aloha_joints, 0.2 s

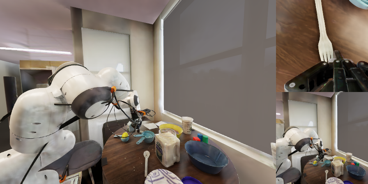R joints -55 37 86 -120 -51 113 -60, 526 186 22, 10 -13 -99, -89 -45 -3, 0. Camera 215 -456 400, 44 90 -6, 90 -44 -2
[-0.954, 0.640, 1.506, -2.096, -0.886, 1.965, -1.045, 0.00]

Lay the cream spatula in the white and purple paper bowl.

[-0.952, 0.649, 1.534, -2.032, -0.836, 1.888, -1.107, 0.00]
